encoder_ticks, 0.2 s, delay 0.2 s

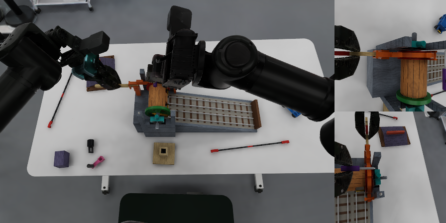R joints -82 -27 76 -100 -153 16 -76, 493 54 270, 33 28 -90, -1 -95 -30, 11. L joints -69 47 -65 -82 13 28 -76, 536 197 175, 0 -47 -88, -100 0 1, 8. Camera 146 -4 860, 39 4 -92, 2 -100 -4
1112,1736,2910,914,307,2224,1181,11,1268,2585,1312,1110,2193,2365,1179,8

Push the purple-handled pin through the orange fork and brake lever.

1087,1833,2967,938,318,2154,1158,0,1268,2585,1312,1110,2193,2365,1179,0
